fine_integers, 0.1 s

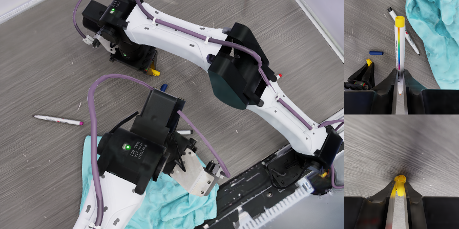R 408 -89 13, -1 -1 -100, 55 -84 0, 13. L 218 -23 140, -7 -32 -95, -41 87 -26, 9. Camera 146 0 759, 16 -10 -98, -53 -85 0
40797,-8946,1266,30075,8965,-186,1277,21771,-2274,13998,6071,-29140,4532,875

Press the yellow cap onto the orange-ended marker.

41236,-8299,5224,30561,8933,930,0,21754,-2252,13993,6071,-29140,4531,0
